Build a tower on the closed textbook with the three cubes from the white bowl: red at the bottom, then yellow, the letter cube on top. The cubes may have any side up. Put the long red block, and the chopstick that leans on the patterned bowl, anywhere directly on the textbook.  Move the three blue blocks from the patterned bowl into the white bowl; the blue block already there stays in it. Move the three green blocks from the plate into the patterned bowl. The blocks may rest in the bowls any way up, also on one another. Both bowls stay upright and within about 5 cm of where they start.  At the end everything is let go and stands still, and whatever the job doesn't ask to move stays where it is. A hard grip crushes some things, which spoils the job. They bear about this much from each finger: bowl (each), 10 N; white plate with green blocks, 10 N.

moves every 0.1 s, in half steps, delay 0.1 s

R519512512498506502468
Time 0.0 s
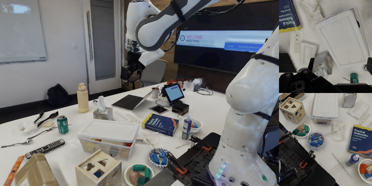C521 R496556433495595531438522425087e591454348

R540524525496512504468
R574544548493524509472
R598558566491534515482
R615566575490546519493
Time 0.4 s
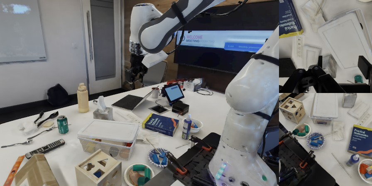C521 R502560436496595529433519429059e591454349

R623570578488552521500
R621572576486560521500
R619572574484564523500
R615572575484568521500
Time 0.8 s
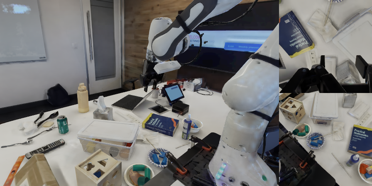C521 R521570448494597524415508448055e591453352

R613574577482572522500
R611574579480576520500
R609574581480578520500
R609572585479578516500
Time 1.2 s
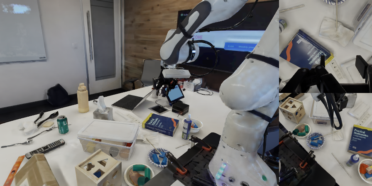C521 R540581458492598516402495482055e589453360

R608572589479580514500
R606572594477580512500
R608574595477580510500
R610576597475580508500
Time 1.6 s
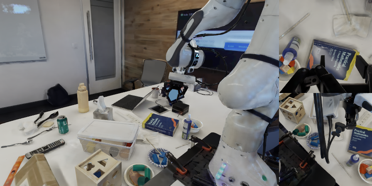C521 R558591468489599509404487523055e586455374

R612578595473578508500
R612578595472576506500
R612578597472576504500
R614578597472572502500
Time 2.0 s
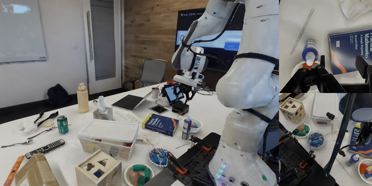C521 R576602479487599502421489560055e584460391

R615580599474570502500
R617580601474566502500
R617582601476562500500
R613586599478554500500
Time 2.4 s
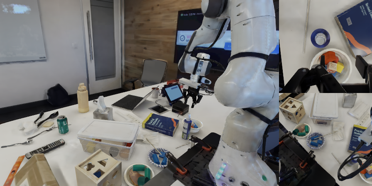C521 R594612491486599494446497584055e584470408

R606588596482546499500
R574584574486534501500
R545578554490522501500
R517552537494512502500
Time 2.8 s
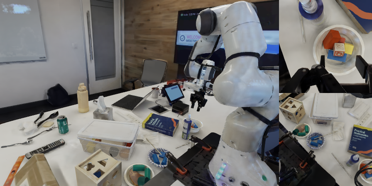C521 R610625501485598490466505594055e588483422

R500528526496508502500
R494506521498506502500
R491494517
R491490515
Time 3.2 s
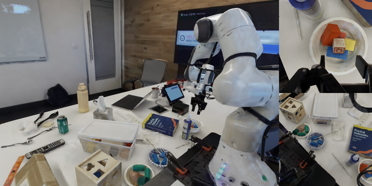C521 R612631503486598488469507595055e588489426

R493492511
R495494508
R496498504
hold
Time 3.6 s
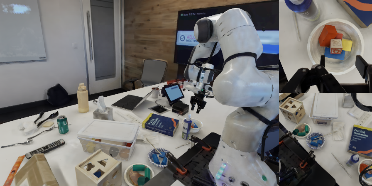C521 R611629505484598488470506595055e588489427

hold
R502504500
hold
hold
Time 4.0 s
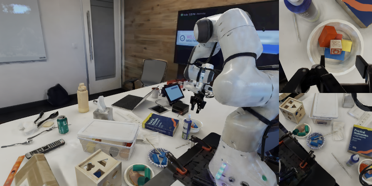C521 R611629505484598488470507595055e588489427

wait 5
R500520504
R501540510
R503560510500502502500
R505576512
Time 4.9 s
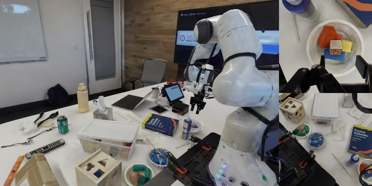C521 R610632505483598488471507595055e589491428

R505582510
R503584510
R499582506
R495578506506496498500
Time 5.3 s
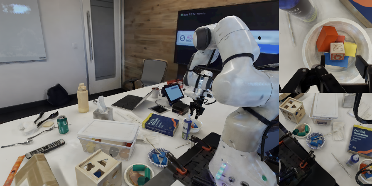C521 R610643505482597487473508596055e590498432

R496566504506496498500
R498554502506496498500
R502534502506496498500
R504516502506496498500
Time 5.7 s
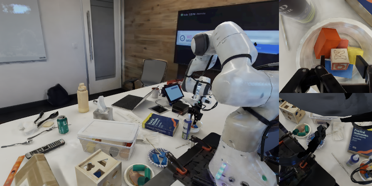C521 R608653504482598487473508596055e590504435

R506506503504496498460
R506500503504496500460
R506500503504496500460
R504500504504496500460
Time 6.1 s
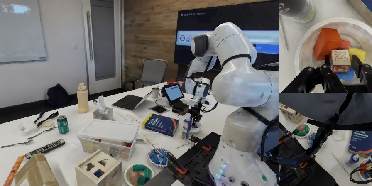C521 R608654503482598487473508596036e590505435

R504500504504496498468
R504500504504496498470
R506484496504496498470
R505466488504498498470
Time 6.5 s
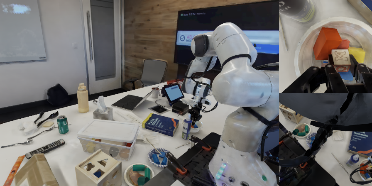C521 R609654504482598488472507596030e590505435

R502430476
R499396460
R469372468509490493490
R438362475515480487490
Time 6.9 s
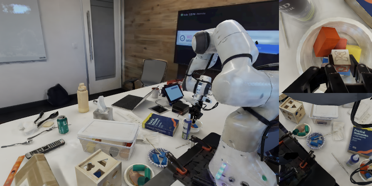C521 R609648504483598490472505596030e589500433

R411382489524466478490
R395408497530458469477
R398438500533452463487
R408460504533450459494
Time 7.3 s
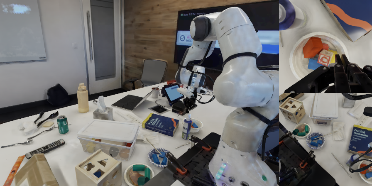C521 R596632509492600503457494590003e582488425

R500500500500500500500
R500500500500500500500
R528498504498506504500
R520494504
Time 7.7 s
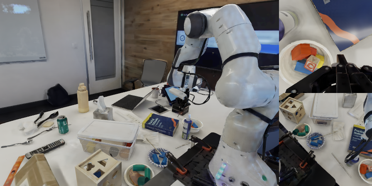C521 R588631510499600510448491585000e575486423

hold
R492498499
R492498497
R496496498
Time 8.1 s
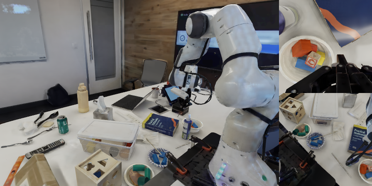C521 R590631511498599510448490585000e577486423

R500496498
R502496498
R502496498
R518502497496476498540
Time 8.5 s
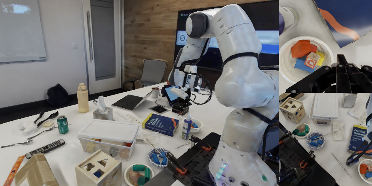C521 R589631511498599510448491585000e577486423

R536508495492454499540
R549512492488426503540
R560516493484406505540
R560520497485396509533
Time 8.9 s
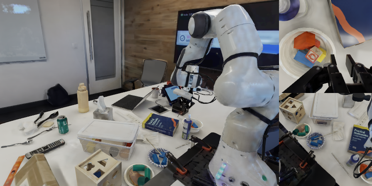C521 R594631510497600506428494569027e581486424

R556524499485390513523
R552534502487388517513
R550542502488386519500
R538554503491412515500
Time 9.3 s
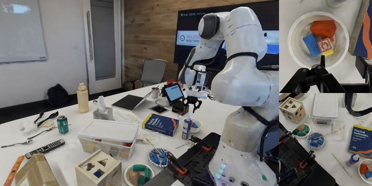C521 R603633508491600495402493520055e593488426

R528564504493438513500
R510554503497466508500
R496538504496482504500
R491522507498492502500
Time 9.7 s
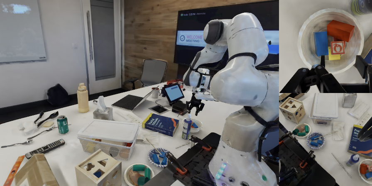C521 R609639508489599489401487490055e601494429

R491510507
R494508504
R496508502
R498508500
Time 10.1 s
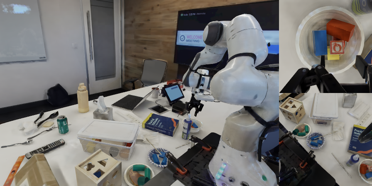C521 R608640508488599489402487487055e601496429

R498508500
R500506500
hold
hold
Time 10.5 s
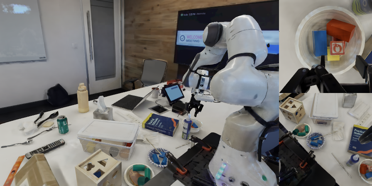C521 R608641508488599488402486487055e601497430

hold
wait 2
R498516500506498505500
R496532500513496513500
R494552499515498513500
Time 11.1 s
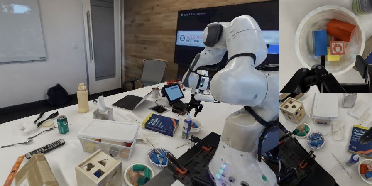C521 R608642509487599489402486486055e601497430

R494564495515500513500
R493562491513502509500
R489554491509502507500
R489532493506504505500
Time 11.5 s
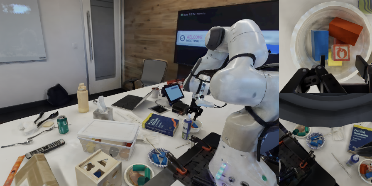C521 R607650508483598493403482483055e605502432

R492514495506504503500
R494502499506504503460
R496498500506504501460
R498498498506504501460
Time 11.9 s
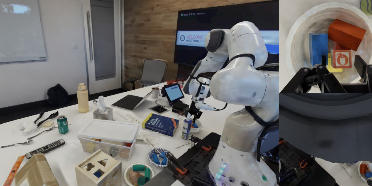C521 R606654507482598493403481482046e606504432

R498498498506504501460
R498498498506504501469
R498498498506504501470
R498478500504504502470
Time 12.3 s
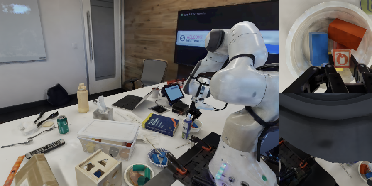C521 R607654507482598494403482483030e606504432

R500460502502502502470
R491420511
R486386519
R438392521492506495490
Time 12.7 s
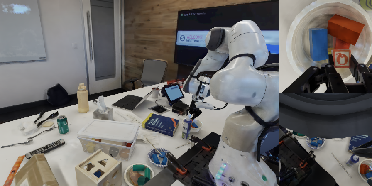C521 R606650510482598497403482483030e605501432

R393412521481510486490
R365458515474514474490
R359496516469516464490
R387528517473516464490
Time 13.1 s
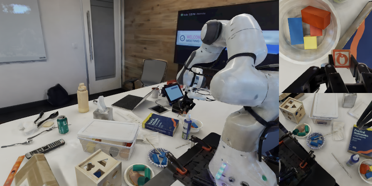C521 R591637513485599491402484488030e596496430

R420550523477514466490
R464564523484512473490
R492570523488510479490
R514562521493506485490
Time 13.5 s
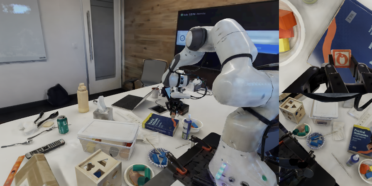C521 R573643514496598482400495494030e582502433

R520552518495504488490
R519530516495504490490
R515514517497502490490
R513502515497502490490
